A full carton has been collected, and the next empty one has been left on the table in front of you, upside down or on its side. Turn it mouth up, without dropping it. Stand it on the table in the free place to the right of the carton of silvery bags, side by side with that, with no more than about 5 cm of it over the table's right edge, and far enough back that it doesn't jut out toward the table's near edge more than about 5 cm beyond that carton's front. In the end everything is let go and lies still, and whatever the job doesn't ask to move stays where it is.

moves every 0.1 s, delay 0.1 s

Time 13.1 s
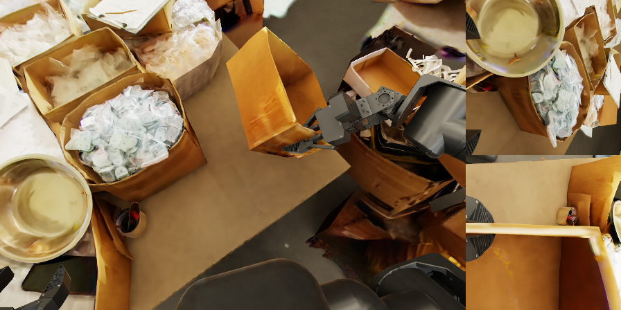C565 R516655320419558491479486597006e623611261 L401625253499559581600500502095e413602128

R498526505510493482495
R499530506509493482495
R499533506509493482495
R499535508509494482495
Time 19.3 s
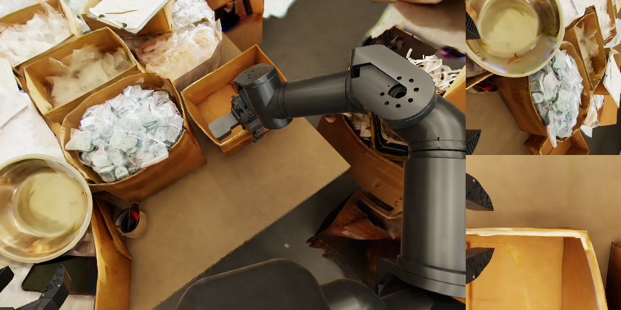C565 R496695354499599511447490584044e557592304 L401625253499559581600500502095e413602128

R515467476
R520477470
R522486468
R520489471e530492490
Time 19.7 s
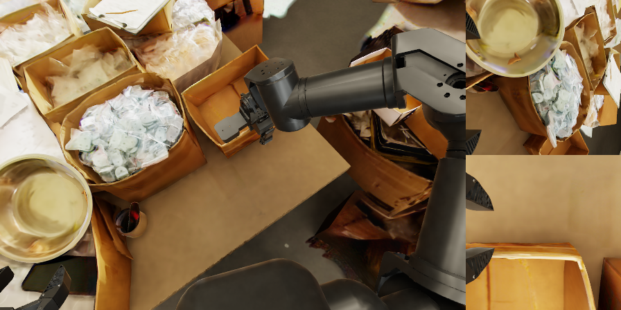C565 R503684344499599512447490584044e567583300 L401625253499559581600500502095e413602128

R514492480e522496493
R507494487
R502496495
R500498499
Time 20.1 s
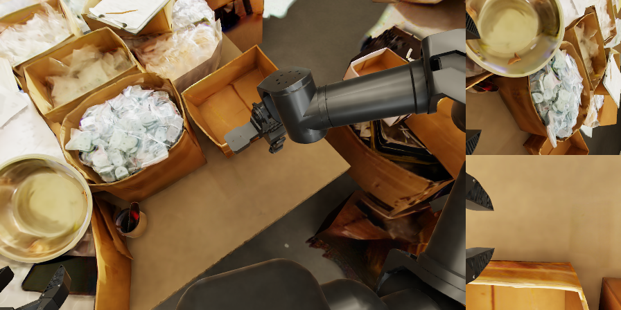C565 R508682337499599512446490584044e575581297 L401625253499559581600500502095e413602128

hold
hold
hold
hold
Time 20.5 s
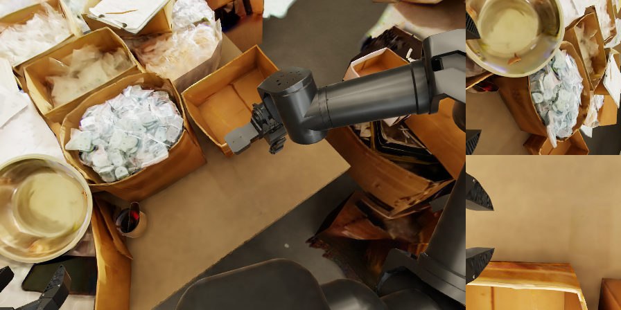C565 R508682336499599512446490584044e575580297 L401625253499559581600500502095e413602128

hold
hold
hold
hold
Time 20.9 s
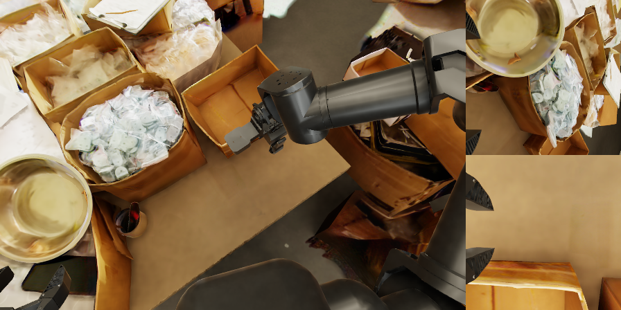C565 R508681337499599512446489584044e575580297 L401625253499559581600500502095e413602128

hold
hold
hold
hold
